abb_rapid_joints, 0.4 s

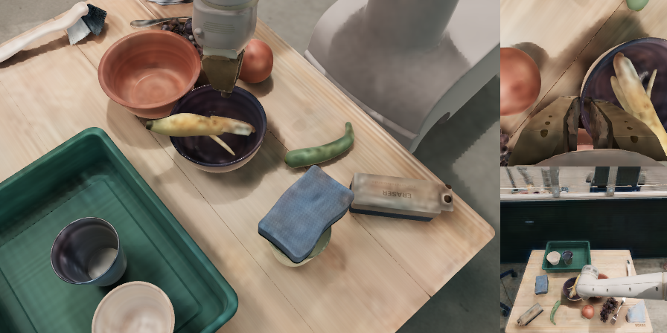R joints -21 53 71 102 -60 58 -56, 483 -18 58, 16 13 -98, 77 61 20, 8. Camera 731 315 597, -30 -34 -89, -74 67 0
MoveAbsJ [-20.9,52.5,70.6,102.1,-60.4,57.9,-56.5], vmax, fine, tool0;
g_MoveTo 8.1;

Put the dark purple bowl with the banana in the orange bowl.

MoveAbsJ [-19.1,49.8,73.2,101.7,-57.7,60.2,-54.8], vmax, fine, tool0;
g_MoveTo 0.0;
